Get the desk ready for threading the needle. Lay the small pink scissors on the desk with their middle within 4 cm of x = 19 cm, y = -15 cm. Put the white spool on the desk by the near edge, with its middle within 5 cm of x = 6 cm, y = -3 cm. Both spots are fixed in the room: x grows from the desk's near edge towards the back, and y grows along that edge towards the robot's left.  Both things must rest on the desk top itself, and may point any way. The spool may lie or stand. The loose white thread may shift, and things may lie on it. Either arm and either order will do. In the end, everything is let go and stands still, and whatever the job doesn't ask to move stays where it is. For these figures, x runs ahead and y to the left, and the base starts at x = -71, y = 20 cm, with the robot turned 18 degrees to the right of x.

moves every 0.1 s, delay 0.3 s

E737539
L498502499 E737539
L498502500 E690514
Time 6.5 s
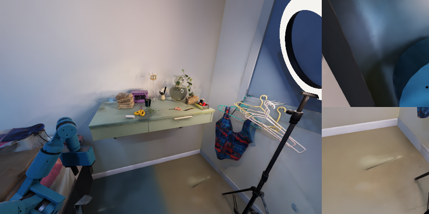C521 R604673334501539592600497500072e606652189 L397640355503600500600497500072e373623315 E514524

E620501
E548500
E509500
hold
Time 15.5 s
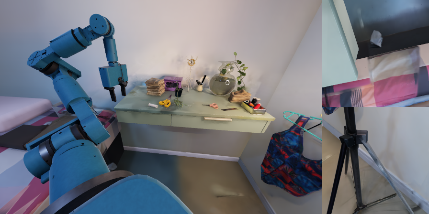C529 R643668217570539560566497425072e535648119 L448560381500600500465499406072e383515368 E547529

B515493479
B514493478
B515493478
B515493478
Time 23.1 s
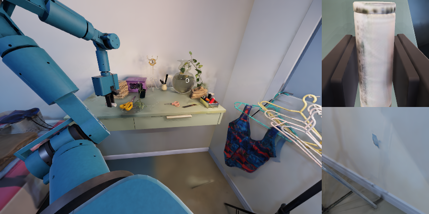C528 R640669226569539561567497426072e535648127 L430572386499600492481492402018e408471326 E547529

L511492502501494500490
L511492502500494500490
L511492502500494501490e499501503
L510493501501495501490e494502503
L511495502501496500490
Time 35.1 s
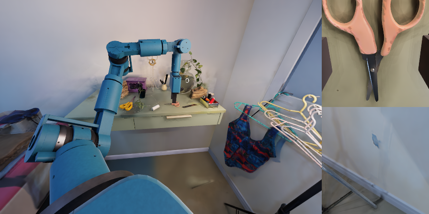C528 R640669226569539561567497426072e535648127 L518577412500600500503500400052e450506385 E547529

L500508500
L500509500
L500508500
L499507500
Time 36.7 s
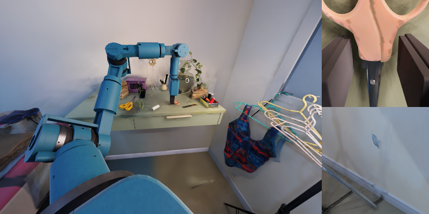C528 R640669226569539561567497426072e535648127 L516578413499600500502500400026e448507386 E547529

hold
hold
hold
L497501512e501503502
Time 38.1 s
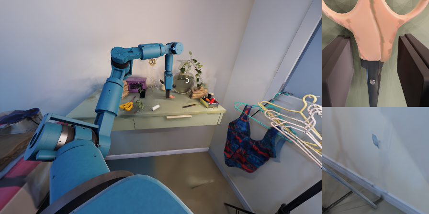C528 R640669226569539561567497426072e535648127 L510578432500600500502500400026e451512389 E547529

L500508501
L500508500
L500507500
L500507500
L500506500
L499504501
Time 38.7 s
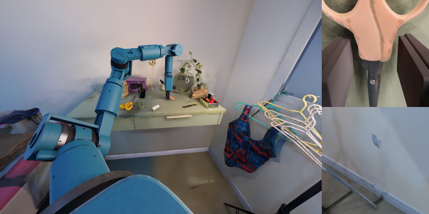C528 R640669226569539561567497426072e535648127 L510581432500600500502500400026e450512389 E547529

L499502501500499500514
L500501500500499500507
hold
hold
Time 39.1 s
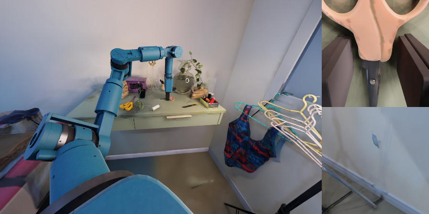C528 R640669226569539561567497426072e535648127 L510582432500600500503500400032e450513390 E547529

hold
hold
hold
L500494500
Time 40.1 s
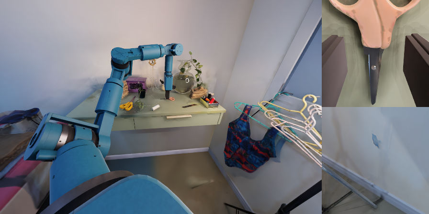C528 R640669226569539561567497426072e535648127 L510578433499600500503500400033e451512389 E547529

hold
L502487486e495492495
L503458455499500499500e486475484
L499439434e478464475
L495451448501501500500e481472479
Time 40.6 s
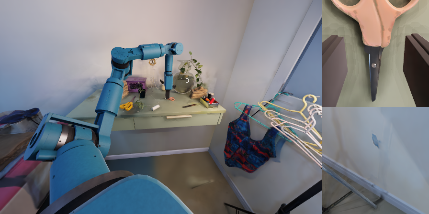C528 R640669226569539561567497426072e535648127 L510576430499600500504500400033e450509387 E547529

L497480480e492488491
L500497497
hold
hold
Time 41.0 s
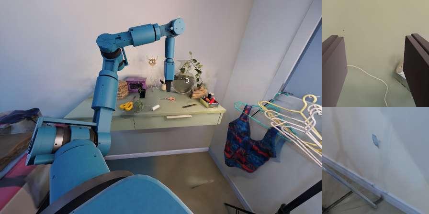C528 R640669226569539561567497426072e535648127 L509557410500600500503500400033e444500381 E547529

hold
hold
hold
hold
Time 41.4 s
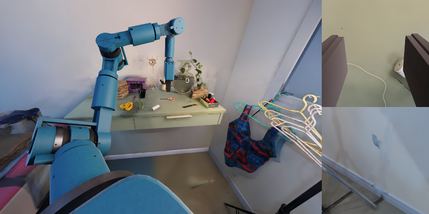C528 R640669226569539561567497426072e535648127 L509558410500600500503500400033e444500380 E547529

hold
hold
hold
hold
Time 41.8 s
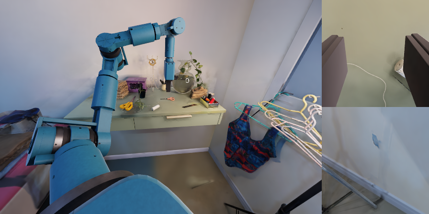C528 R640669226569539561567497426072e535648127 L509558410500600500503500400033e444500380 E547529

hold
hold
hold
hold
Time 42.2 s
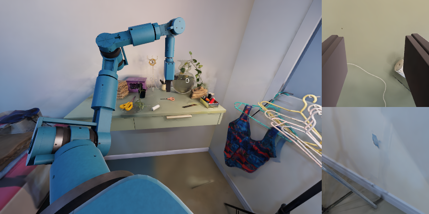C528 R640669226569539561567497426072e535648127 L509558410500600500503500400033e444500380 E547529

done
